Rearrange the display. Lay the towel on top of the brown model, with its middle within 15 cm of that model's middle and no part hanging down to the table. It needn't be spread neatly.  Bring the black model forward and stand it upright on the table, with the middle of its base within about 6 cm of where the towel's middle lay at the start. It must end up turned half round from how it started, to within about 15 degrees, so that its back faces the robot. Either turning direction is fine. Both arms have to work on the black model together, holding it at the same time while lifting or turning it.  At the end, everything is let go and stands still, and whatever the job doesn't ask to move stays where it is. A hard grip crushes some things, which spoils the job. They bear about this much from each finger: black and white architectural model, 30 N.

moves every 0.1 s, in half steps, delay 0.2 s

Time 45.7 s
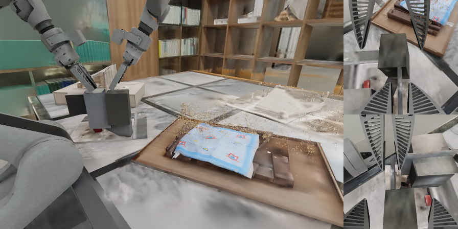C523 R441546449440580499498500600109e484455371 L423546444545589505506503400028e300470444

L500500504
hold
hold
hold
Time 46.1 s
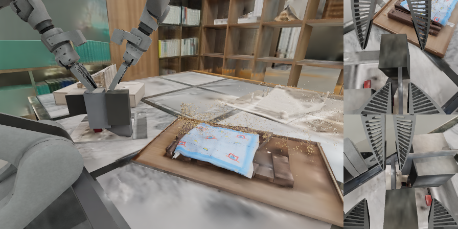C523 R440546450440580499498499600109e484455371 L423546445545589506506503400028e300470444

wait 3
R498512502 L498510498
R496524502 L498520498
R494540498498498500500 L498532498
R496550496 L498538498e500470532
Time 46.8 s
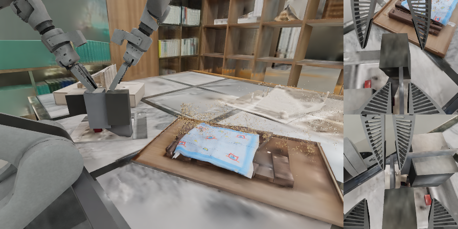C523 R440547450439579500499499600109e482456372 L423548445545589506506503400028e300469445

R496550494 L498536500e502468536
R496544492e476514514 L496530500
R498532492e484504512 L498520498
R498512504 L500514500
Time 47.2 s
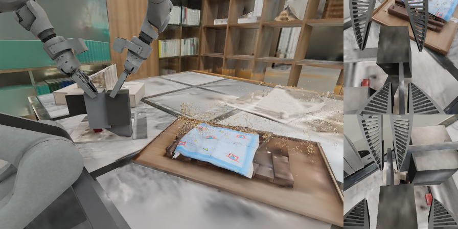C523 R440557449439580498498500600109e477460375 L423555445545589505506503400028e300465449

R500504504 L500506500e504488516
Le504488516
R498502498 L500500500500498500480
R498502496 L500500498498498500480
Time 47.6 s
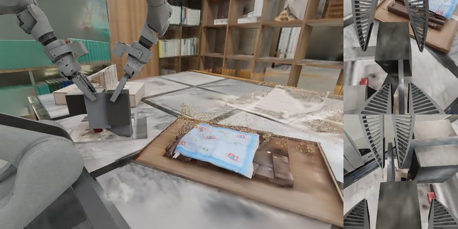C523 R440558450440580499498500600109e476461376 L423556445545589506506504400028e300463451

R498502496 L500498496498500500491e504488514
L500496498e504482520
L502492500
Re504488506 L502490500
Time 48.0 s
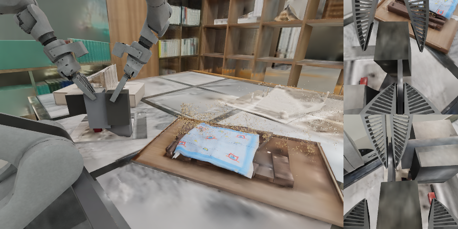C523 R440558450439580499497500600109e476460376 L422556445544590505506503400011e301462452

Re504488506 L502492500
R502492510 L502494500
R498496506 L502496500
R502504496
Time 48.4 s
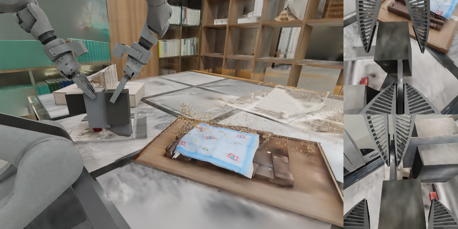C523 R439558450439579499498500600109e476460376 L422555445544590505506503400011e301461453

R504504496
hold
hold
hold
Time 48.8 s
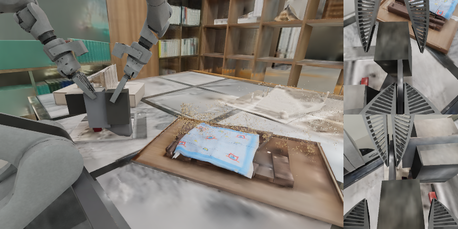C523 R440558450440580498497500600109e476460376 L422555445544590505506503400011e301461453

hold
R498500500500500500495
R498500500500500500495
R500500500500500500494
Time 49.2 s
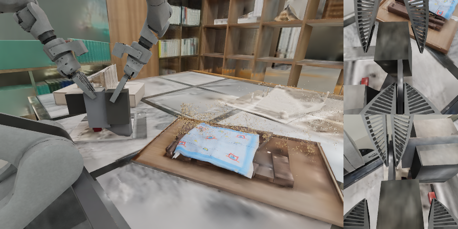C523 R440558450440580499497500600105e476459376 L422555445544590505506503400011e301461453

R500500500500500500494
R500500500500500500494
R500500500500500500494
R500500500500500500494
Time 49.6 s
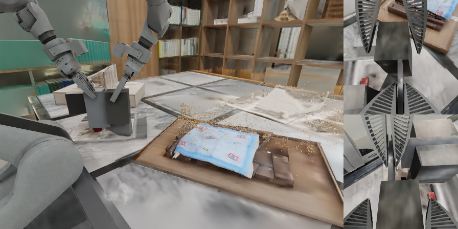C523 R440558450440580499497500600096e476459376 L422555445544589505506503400011e301461453

R500500500500500500494
R500500500500500500494
R500500500500500500494
R500500500500500500494
